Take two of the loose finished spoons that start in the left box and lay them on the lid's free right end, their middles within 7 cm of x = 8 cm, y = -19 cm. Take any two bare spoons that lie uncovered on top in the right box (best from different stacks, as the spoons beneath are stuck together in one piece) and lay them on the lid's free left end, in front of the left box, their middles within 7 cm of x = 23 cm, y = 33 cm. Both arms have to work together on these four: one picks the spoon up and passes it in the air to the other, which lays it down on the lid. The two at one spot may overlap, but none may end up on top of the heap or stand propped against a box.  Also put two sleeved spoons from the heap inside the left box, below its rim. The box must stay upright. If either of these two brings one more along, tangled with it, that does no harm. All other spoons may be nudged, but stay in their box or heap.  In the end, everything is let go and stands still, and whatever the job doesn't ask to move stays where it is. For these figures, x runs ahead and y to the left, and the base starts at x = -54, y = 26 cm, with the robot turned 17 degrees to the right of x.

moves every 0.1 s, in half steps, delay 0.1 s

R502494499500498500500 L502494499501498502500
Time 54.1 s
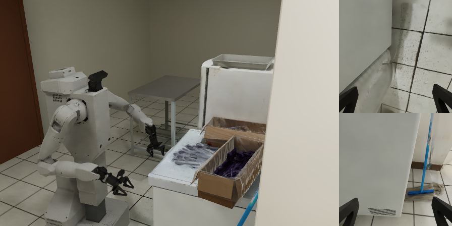C520 R440778644587537468466498406089e292767703 L478781764524597490409526533089e419730867 E500529

R503486495500496500500 L504486499499498504500
R507468496502492499500 L510468499501496510500
R509456495502488499500 L512458498503492516500e525502481
R512436492502482499500 L525436494501490516500e541494476
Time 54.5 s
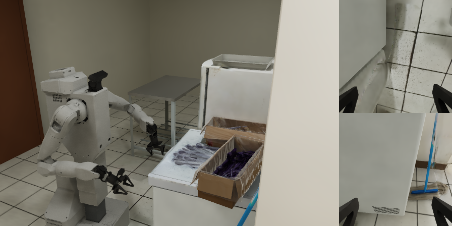C520 R440774646588539474471501404089e293767700 L478777765514599493406516532089e422729865 E500529

R516424492502478499500 L528426489499488522500
R520410491502476499500 L528412491499488528500
R522402491504474499500 L535404491499486528500
R523398492504474499500 L534398489499486530500e588400492
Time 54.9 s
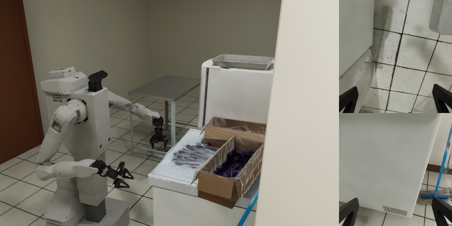C520 R443759647591540492488507401089e297769687 L482762764497600494403499524089e431725861 E500529

R523398492504474499500 L532392494500486538500e597358500
R523398494504474499500e548498379 L535372499501482546500e602322504
R522398491503474497500e550490372 L547344503499478553500e608286502
R515436489499484498500 L547352503499478547500e596298504
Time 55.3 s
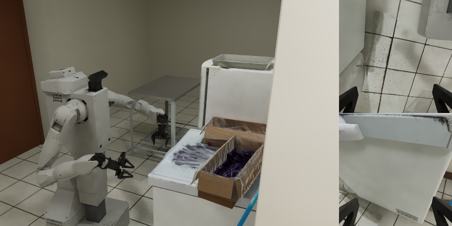C520 R447741648591540513507514401089e304770670 L483757761486599493403488523089e440717859 E500529

R510470484496496499500 L542364507499480542500e582310505
R510466499501492502500e504470410 L549342509497474549500e580298501
R506470500501492502500e495464403 L546354512497476543500e570310502
R506474492496494501500e488462405 L544364513498476539500e559322506
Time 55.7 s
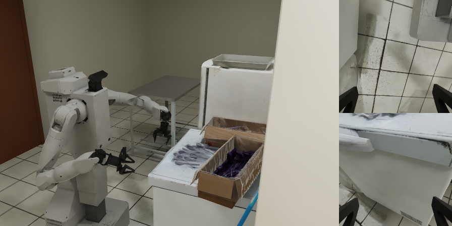C520 R448735648590540519513516402089e307767657 L484751760477597493405479521089e446707859 E500529

R511454488497488503500e505448380 L551342513496472546500e559310500
R509462495499490503500 L549356513495474542500e551322500
R508474491496496499500e500462429 L544368513495476535500e543334503
R511464494497492503500e508448409 L554352512493468536500e538334500
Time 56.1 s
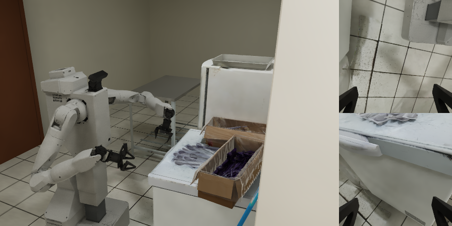C520 R450728647589540522517515403089e307760640 L486744760469595493406470519089e450698858 E500529

R506474500499492504500 L551366513494470532500e530346503
R511454496496488506500 L560350510490464533500e527348499
R512462492496494501495e510440417 L556366509492468528500e522360501
R514456504496490506495e520422396 L565360506489460525500e516324503
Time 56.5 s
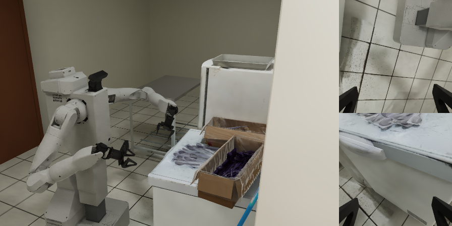C520 R450724650585542530524519405087e310752627 L488736760460591490409462513089e453688858 E500529

R517448507492488509500 L575354503487452519500e508300504
R514458504493492504500 L569370505489454516493e503320503
R515454499491494503500e519404424 L583366504480450511493e495322510
R504496488496502499500e474414452 L559392506490462509495e499346504
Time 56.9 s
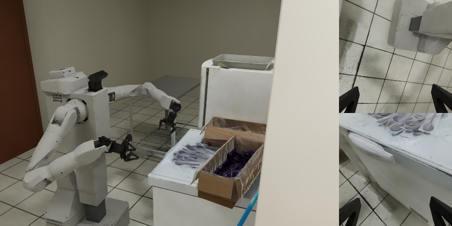C520 R453717652582546533528518406084e313739613 L491730760456589485410457507082e454677858 E500529

R504484501496496506500e485384442 L571390506485458505500e493352511
R504484492494498506500 L563408507488462502500e492366509
R504474494 L552426504496464499500e494382506
R512456498494496502500e504378461 L559432501488466496500e489402512
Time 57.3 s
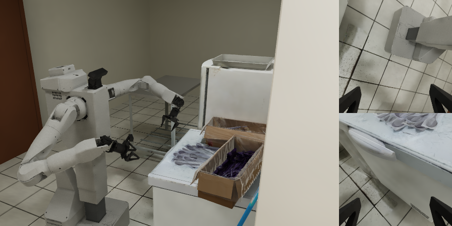C520 R453716653581548535530517406084e311723605 L497720760456586474411454496082e454663859 E500529

R507470502496496506500e501362453 L542450499494476494500
R506470494492498503500e496362455 L513470500499490496500
R508472480491502499500 L497488503504496499500
R504484486e490412495 L494498502509494501500e504454494
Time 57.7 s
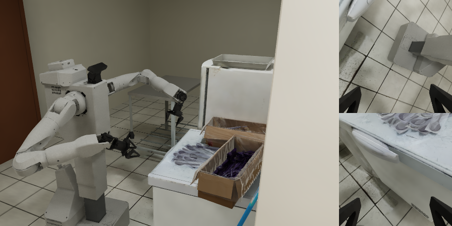C520 R454713654579551536532516407084e310706600 L503714760463587466410457488082e453652859 E500529

R508472504497496505492e511412494 L515482499499484498500e499444503
R507468502496494506492e511410494 L516476497499484496500e500438500
R512458492496498499500e506418500 L504480501506488500500e503438497
R517448494494496500500e517422501 L520474502501482496500e499436503
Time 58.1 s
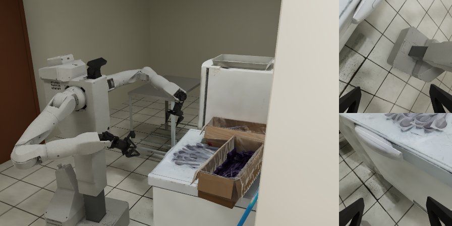C520 R454712656576553538534518407076e311694598 L504712759466586463411458483082e453646860 E500529

R509462501495496504500e514426504 L516480499501482496500e500438500
R511464494e504430507 L503482503509488501500e504440494
R518450496492496501500e517434507 L518478504503482497492e500436500
R510462499495496504500e515434508 L518480498503482497492e503438495
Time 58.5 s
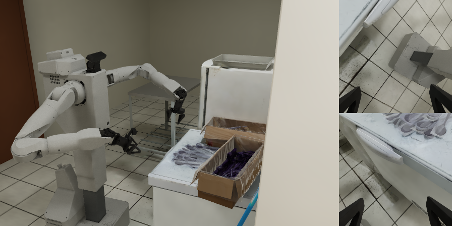C520 R454711658572557539536517408076e313685598 L509710758474587459412461473078e453638860 E500529

R513460494e506434511 L502482499507490502500e507438489
R516450499494496502500e518436509 L518474503509480497500e503434495
R516446511491490509492e535438505 L535464497502466493500e498432501
R519442506492492503492e527436506 L518466496504476501500e504432494
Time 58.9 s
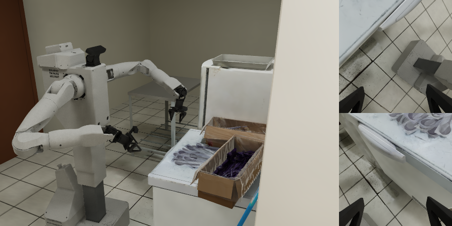C520 R454708661566562541539518410072e317676598 L513706757483588455416463460074e453631860 E500529

R528430501491492499500e531432504 L522464503508476497500e504430494
R522438508489490506500e540446501 L534460499509466495492e501442497
R522432516488488508500e554460497 L537452496505462496492e500452500
R532416515489488504493 L541448497504464492491
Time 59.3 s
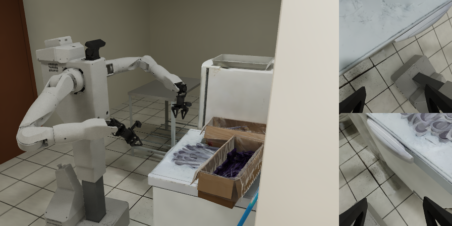C520 R457700664561567542545514412068e325670597 L520699757497589454426467442066e453623860 E500529

R528422514489486504493 L540452495504464492500
R527430518489486504492e570468483 L543454496503464491494
R527434518487486504500e574432469 L543456496503462491500
R527432516483486506494e582392454 L541458497505462490494e501522497
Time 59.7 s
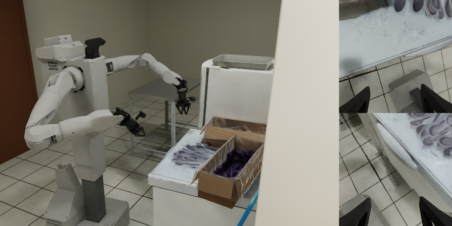C520 R460690670554571545553513416057e335667596 L529691757514590459443473422058e453620860 E500529

R530418513479484507500e594358446 L542456494505464490495e504528492
R533406516475480508494e608326443 L543462496506458492493e508528487
R534396520473476509500e620296443 L534482501505458496500
R537388522470474510495e628274447 L531486498507466496495
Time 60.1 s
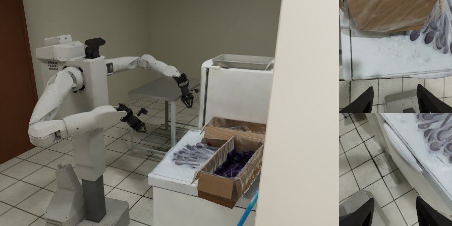C520 R461687674550574546557512419049e342661593 L539680757532589467466478409050e454624858 E500529

R539380523466472511500e635252451 L529472486505470496500
R536388513467476509500e622256455 L521486493506476498500e503626463
R535386511465476509500e620244460 L521498506509470501500e506582466
R535384509465476509500e618232467 L524502509509466501500e508538468
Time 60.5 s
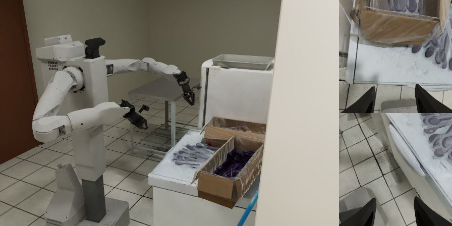C520 R463683678546575547562510422046e349652591 L543674754538588471472481406047e456628855 E500529

R535388503465478509500e610242470 L522500509507468502500e506518475
R534402499466480507500e603252474 L515502501505476503500e508490478
R531428492468482506500e590286479 L499506496503492503500e504486488
R526450489471484508500e578316480 L495500497
